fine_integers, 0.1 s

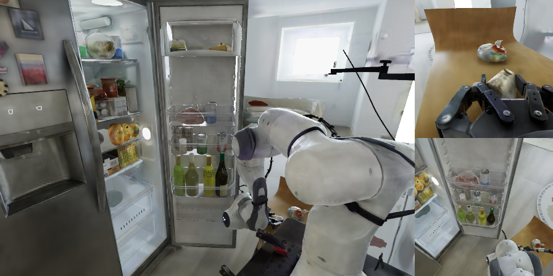R 307 -497 622, -34 -89 -31, -93 36 0, 58. Camera -34 433 1384, 64 -70 -32, -74 -68 0
30748,-49709,62168,11189,-16214,8091,5761

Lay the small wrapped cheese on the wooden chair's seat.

30849,-49682,62363,11194,-16209,8105,2575
